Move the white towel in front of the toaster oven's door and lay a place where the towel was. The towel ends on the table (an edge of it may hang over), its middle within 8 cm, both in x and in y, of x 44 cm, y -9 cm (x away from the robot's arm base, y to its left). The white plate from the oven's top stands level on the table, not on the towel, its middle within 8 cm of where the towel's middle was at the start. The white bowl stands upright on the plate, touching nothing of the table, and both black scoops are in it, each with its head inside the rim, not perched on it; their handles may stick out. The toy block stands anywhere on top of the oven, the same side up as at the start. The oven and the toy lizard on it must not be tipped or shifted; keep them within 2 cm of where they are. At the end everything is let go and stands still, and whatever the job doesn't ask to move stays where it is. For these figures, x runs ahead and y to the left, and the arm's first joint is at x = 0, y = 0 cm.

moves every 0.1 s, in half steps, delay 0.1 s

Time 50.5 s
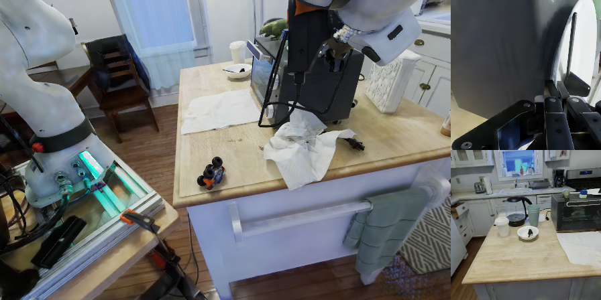C537 R559538389512554583507416553004e444449347

R477392500524496498497
R455382494524494498498
R420394502520490499498
R394408516515488499498
R371438550511486500498
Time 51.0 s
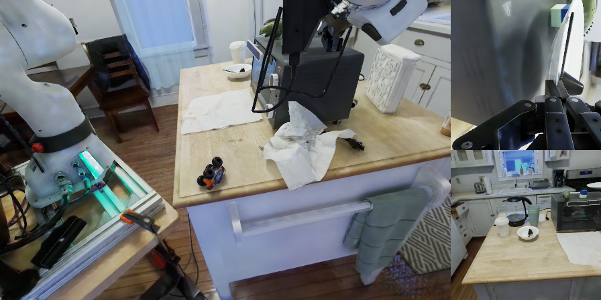C537 R553525388510546588505411546003e439444348

R359460580509484499498
R352480607506484500498
R347490620504484500498
R346494627504484500498
R346494627503484499498
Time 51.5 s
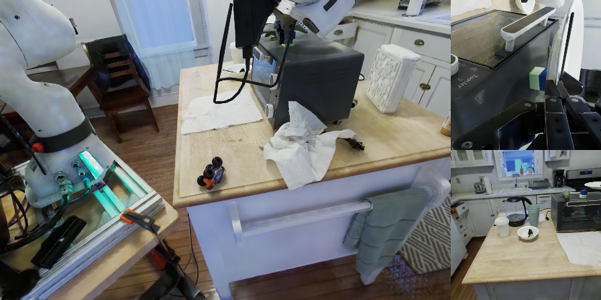C537 R530522402501543590501410543003e425435357

R351494626503484499498
R354494623501486498498
R364502625501486498498
R372510626501486498498
R389524627501488498498
